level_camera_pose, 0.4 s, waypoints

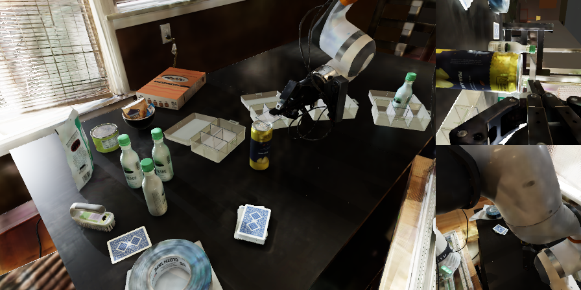R 143 383 649, -81 18 -56, -14 -98 -11, 1. Camera 546, -2 60 80, 100 3 0
R536596412419518444486402489001

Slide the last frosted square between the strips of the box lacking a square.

R556592433451558435466418454000
